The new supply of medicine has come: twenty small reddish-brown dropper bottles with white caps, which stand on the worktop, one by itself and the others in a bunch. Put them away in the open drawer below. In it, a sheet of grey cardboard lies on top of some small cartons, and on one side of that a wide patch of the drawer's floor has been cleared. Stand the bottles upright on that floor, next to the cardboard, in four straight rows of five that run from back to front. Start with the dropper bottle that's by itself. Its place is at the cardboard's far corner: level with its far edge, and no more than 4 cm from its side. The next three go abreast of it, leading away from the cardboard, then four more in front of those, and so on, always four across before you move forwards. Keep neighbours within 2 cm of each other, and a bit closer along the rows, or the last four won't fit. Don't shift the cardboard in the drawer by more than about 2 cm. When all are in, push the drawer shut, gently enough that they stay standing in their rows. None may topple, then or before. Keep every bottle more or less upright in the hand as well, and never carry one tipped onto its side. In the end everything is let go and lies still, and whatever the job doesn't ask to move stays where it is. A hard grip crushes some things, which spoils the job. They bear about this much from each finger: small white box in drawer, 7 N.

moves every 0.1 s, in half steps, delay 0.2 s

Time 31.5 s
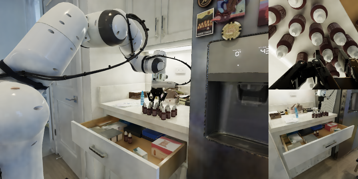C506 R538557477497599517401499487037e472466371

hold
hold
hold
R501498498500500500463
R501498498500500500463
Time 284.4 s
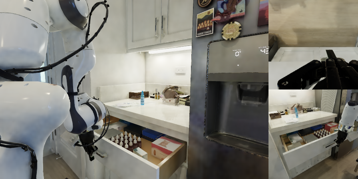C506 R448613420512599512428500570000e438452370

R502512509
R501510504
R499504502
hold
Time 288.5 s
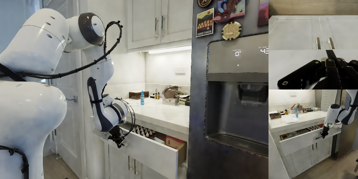C506 R482615457523594526428498570000e450466383

R592492597508500486500
R589492594507500487500
R586494591507500487500
R582492588507500487500e522542525
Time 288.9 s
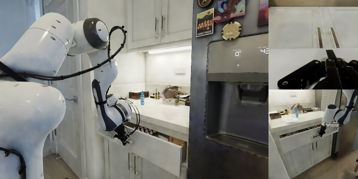C506 R489615464526592528428499570000e453469385

R581492586507500487500
R577492583507500487500
R576492580507500489500
R575490578505500489500
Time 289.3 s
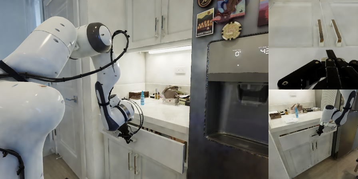C506 R495615471528591530428499570000e455473387

R573490575504500491500
R572488573504500491500
R568488570504500491500
R567488567504500493500
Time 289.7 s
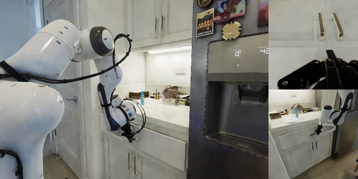C506 R498615474529591531428499569000e457475387

R565488567504500493500
R564488564504500493500
R562488564504500493500
R560488561504502493500
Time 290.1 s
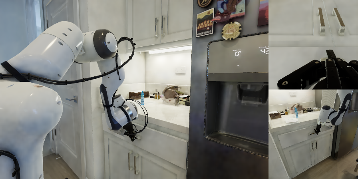C506 R501615478529590531428499569000e460477388

R558488561503502495500
R556488556503502495500
R554484554504500493500
R553482551504500493500
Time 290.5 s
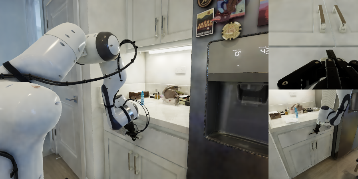C506 R503616480529591531428499569000e462478388

R553480551504500493500
R551480549506500493500
R551480549506502493500
R551480549506502493500
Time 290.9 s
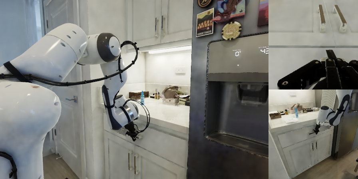C506 R503616480529591530428500569000e463479388

R551480549506502493500
R551480549506502493500
R551480549506502493500
R551480549506502493500
R551480549506502493500
R551480549506502493500
R500500500500500500500
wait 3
R493498494
R489496487
R469490469
R451486450
R435484431498502501540
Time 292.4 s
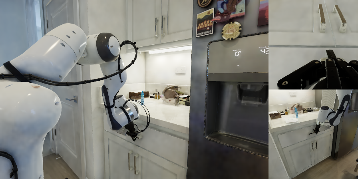C506 R503616480529590531427500569000e460477388

R428482421498502501540
R438484428498502501540
R450488437498502501540
R469494454496502501540
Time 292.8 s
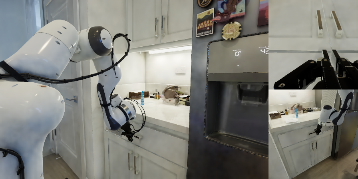C506 R495613473529590532427499568021e454473388

R482500468496502501540
R489504479498502501540
R494506482498500501540
R494506484498500501531
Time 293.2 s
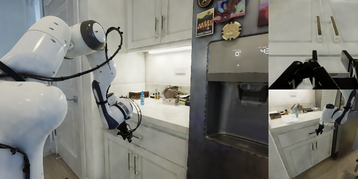C506 R492612469529590532428499569056e449470387

R491506485498500501522
R491506487498500501513
R494502492
R495500497
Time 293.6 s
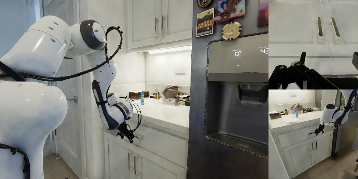C506 R492612468529591531428500569087e449470387

hold
hold
hold
hold
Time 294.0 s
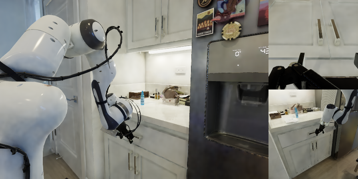C506 R491612467529591531427499569087e449470387

R504502499
R504502499
R504502499
hold
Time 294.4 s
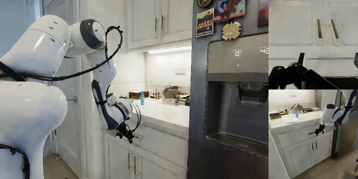C506 R491612467528591531428499569087e449470386

hold
hold
hold
hold
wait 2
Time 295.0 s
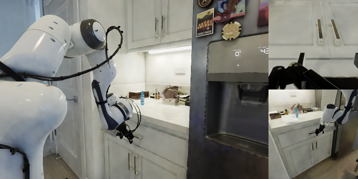C506 R491613467529591530428500569087e449470386

hold
hold
hold
hold
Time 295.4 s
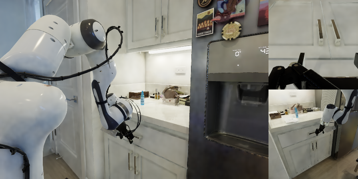C506 R491613467529591530428500569087e449470386

hold
hold
hold
hold
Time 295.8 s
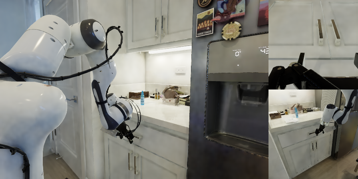C506 R491613467529591530428500569087e449470386

done
